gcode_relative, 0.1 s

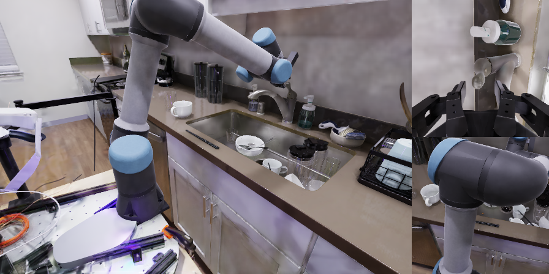R 761 0 238, 76 2 -65, -65 -1 -76, 43. Camera -141 -517 426, 56 70 -45, 78 -63 0

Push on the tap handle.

G91 G1 X-12.8 Y-0.1 Z11.5 A0.0 B0.0 C0.0 S79.7
